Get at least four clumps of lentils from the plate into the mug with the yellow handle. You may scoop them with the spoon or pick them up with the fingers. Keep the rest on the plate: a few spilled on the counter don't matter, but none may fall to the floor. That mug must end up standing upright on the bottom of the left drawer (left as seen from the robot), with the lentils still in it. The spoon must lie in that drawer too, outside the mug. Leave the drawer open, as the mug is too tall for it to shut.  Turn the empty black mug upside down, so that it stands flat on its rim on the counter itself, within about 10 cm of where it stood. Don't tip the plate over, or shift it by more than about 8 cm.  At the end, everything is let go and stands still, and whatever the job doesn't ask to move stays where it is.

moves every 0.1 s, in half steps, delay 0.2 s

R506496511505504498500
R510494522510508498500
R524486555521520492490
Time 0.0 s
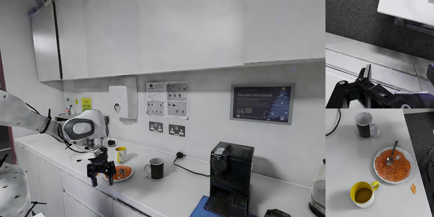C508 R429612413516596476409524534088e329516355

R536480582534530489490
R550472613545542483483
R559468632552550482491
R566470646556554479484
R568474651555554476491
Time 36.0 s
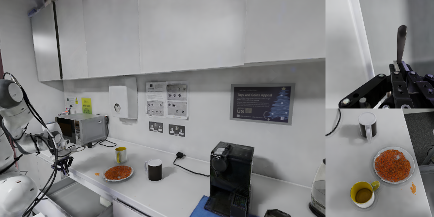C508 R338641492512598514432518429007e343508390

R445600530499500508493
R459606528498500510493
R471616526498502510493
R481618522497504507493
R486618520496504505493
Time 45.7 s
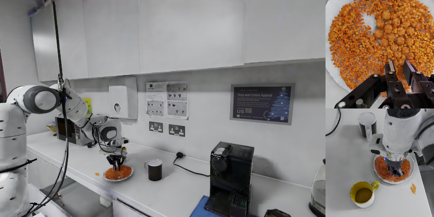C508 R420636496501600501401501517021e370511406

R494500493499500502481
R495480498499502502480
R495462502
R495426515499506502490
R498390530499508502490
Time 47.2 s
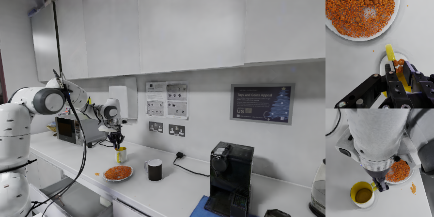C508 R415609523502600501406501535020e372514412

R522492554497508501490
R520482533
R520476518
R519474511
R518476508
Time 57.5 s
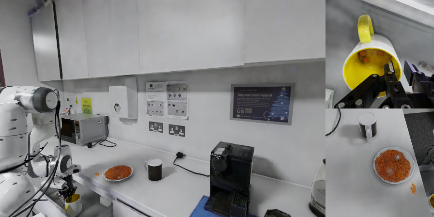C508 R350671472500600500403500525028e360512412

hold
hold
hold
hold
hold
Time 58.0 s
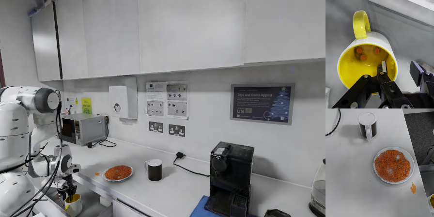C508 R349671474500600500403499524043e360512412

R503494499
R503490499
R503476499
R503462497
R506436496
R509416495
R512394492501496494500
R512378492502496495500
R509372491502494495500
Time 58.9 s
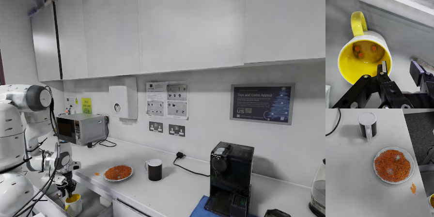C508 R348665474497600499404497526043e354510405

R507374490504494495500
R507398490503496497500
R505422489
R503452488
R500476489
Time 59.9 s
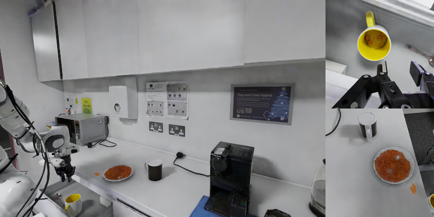C508 R350642474502600500403501526043e338509378

R501496494
R502498495
R502498496
hold
hold
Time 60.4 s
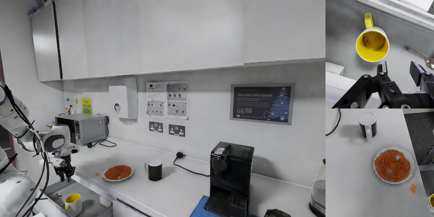C508 R349641474499600500403499524043e338509377

hold
hold
hold
hold
hold
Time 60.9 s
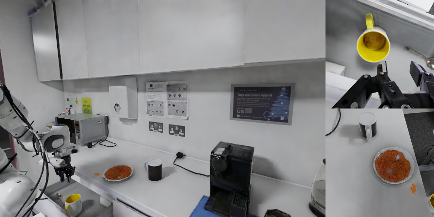C508 R349641473500600500403500524043e337509376

hold
hold
hold
hold
hold
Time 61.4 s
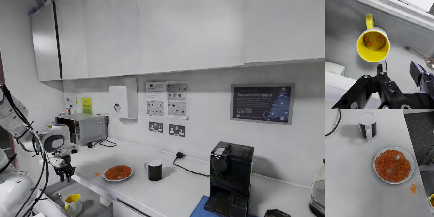C508 R349641473500600500403500524043e337509376

hold
hold
hold
hold
hold
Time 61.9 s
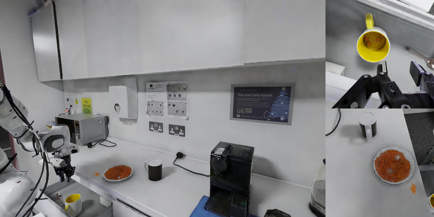C508 R349641473500600500403500524043e337509376

done
